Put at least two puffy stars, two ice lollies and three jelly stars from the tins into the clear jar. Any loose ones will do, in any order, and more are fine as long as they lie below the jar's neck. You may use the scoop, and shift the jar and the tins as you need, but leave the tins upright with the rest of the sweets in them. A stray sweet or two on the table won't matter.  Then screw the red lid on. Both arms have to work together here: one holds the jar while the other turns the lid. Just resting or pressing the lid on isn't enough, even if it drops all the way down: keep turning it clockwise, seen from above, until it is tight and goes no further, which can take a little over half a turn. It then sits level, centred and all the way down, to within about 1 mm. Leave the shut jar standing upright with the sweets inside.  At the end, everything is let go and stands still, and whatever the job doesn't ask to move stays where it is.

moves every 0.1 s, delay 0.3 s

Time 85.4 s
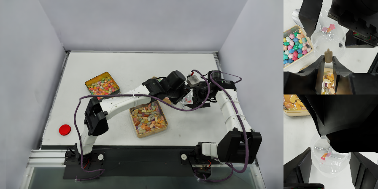C559 R560695362468588536488459590072 L552688357565566538548502412014

L511486502503500495500
L509487501502500495500
L505490500502501496500
L502495499
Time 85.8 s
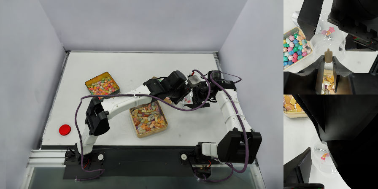C559 R559694362467587536488458590072 L553687358566565538548502412014

L500496499
L500497499
L500498499
L500497499
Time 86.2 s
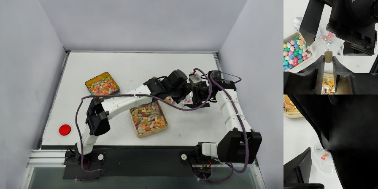C559 R559694362467587536488458590072 L555685358568563539548502412014

L500498500
L500498500
L499498500
L499498500
L499497500
L499497499
L498497499
L498497499
L498497499
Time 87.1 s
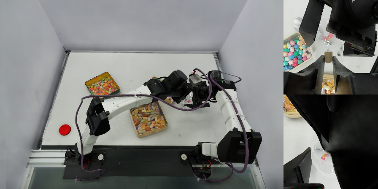C559 R559694362467587536488458590072 L555686359568562539548502412014

L498497499
L499497499
L499498500
hold
hold
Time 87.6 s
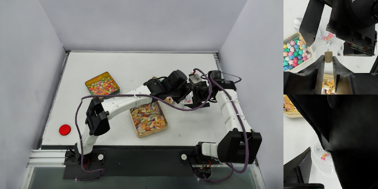C559 R559694362467587536488458590072 L555686358568562539548502412014

L499498500500499501514
L499498500500499501511
L499499500500500501508
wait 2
L499502500
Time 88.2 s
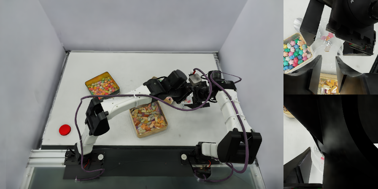C559 R560694362467587536488458590072 L555685358568561539548502412026

L493499495499501503500
L486496489498503505500
L471493485500507507500
L459488483502511508500
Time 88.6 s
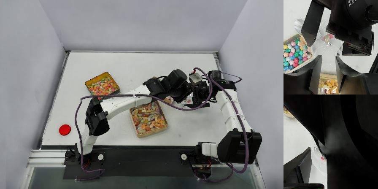C559 R560694362467587536488458590072 L555683358569561539548502412026

L442507489502514513500
L430533496501516520500
L430566509499517528500
L435587518498517533500
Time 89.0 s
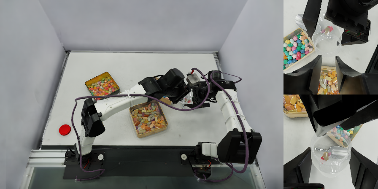C559 R560694362467587536488458590072 L548679354568563537544506410026

L444594518495516533500
L449595514492515531500
L459593508489511528500
L466590503487508524500
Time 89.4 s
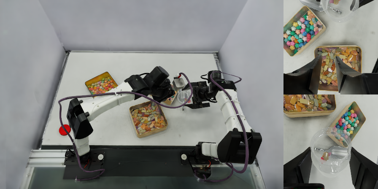C559 R560694362467587536488458590072 L526690358556576531529517406026

L476576497487506519500
L482565493488505515500
L486551492490503512500
L487543492490502510500
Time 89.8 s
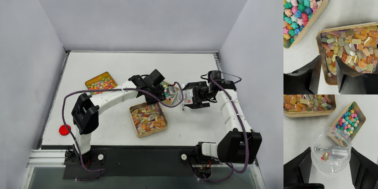C559 R560694362467587536488458590072 L517710362541588523519517403026

L487536492491502508500
L488532492492501507500
L488528492492501506500
L488527492492501506500
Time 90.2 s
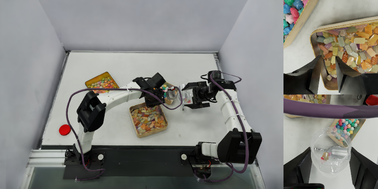C559 R560694362467587536488458590072 L516716362537591520516515402026

L488528492492501506500
L488528492493501506500
L488526493493501506500
L491518495495500505500
L496507498497500502500
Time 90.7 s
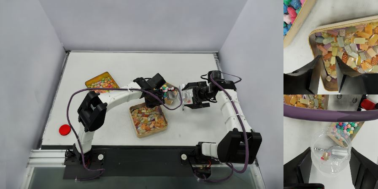C559 R560694362467587536488458590072 L516717362536592518515513402026

hold
L501497500
L501497500
L501497501
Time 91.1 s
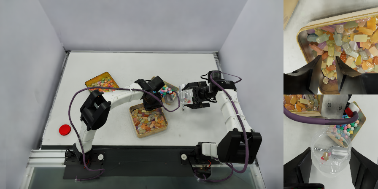C559 R560694362467587536488458590072 L513724360531594513515509401026

L501497501
L501497501
L501497501
L501497501
L501497501
L501497501
L501497501
L501497501
L501497501
L501497501
L501497501
L501497501
L500502500500500500500
L499506500499500502500
L498514499498500503500
L497521499497500504500
L497525498496500505500
L496529498496500506500
L496528498496500506500
L497524498497500505500
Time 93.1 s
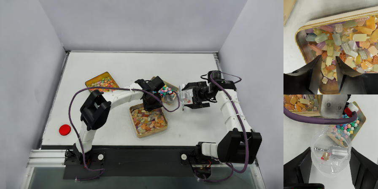C559 R560694362467587536488458590072 L513725360530595512514508401026

L498518499497500504500
L498514499498500503500
L499512500
L499510500
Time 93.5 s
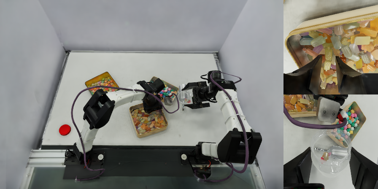C559 R560694362467587536488458590072 L512730359526596509514505401026

L499510500
L499510500
L499509500
L499506500
L499505500
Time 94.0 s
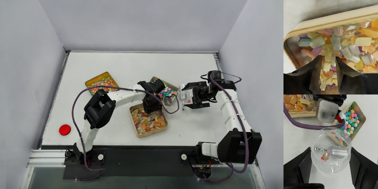C559 R560694362467587536488458590072 L512731359526596508514504401026

L499505501
L499505500
L499505500
L499505500500500501484
L499505500500500501484
L499505501500500501488
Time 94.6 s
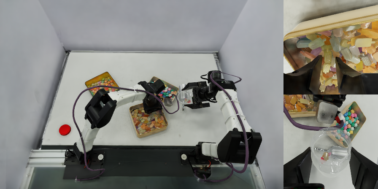C559 R560694362467587536488458590072 L512731359525597507514504401026

L499505501
L499504501
L499505501
L500493503503500499505
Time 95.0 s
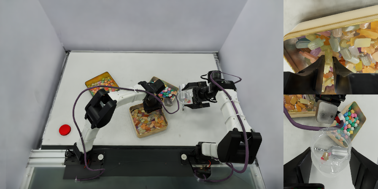C559 R560694362467587536488458590072 L512731358525597507514503401014

L502481504505500496500
L504463505508500492500
L506445506511500488500
L506429506513500485500
L506419504514500483500
L504435502511501486500
L502458500507501491500
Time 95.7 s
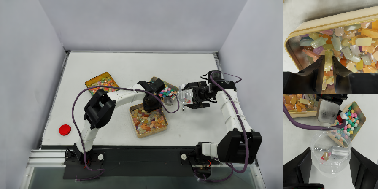C559 R560694362467587536488458590072 L512728360527596510514506401014

L501477499504501495500
L500484499502500496500
L500484499502500496500
L500484499502500496500
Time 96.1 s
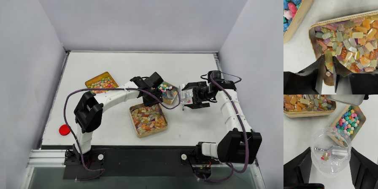C559 R560694362467587536488458590072 L514714361537591518515513402014

L500484499502500496500
L500486499502500497500
L500489499
L500496499
L500502499
L500504499
